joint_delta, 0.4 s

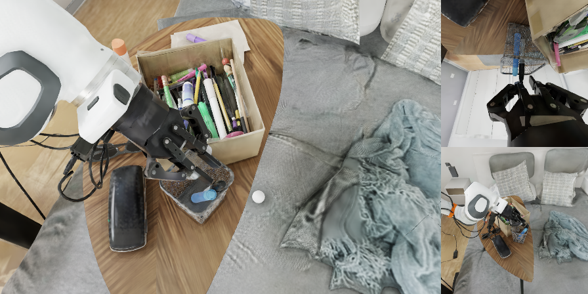R joints 14 22 -11 -106 -56 168 71, 780 72 137, 73 -18 -66, 24 97 1, 25. Camera 846 -137 648, -10 44 -89, 98 21 0

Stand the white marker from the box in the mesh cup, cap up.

R504511497508501517497499
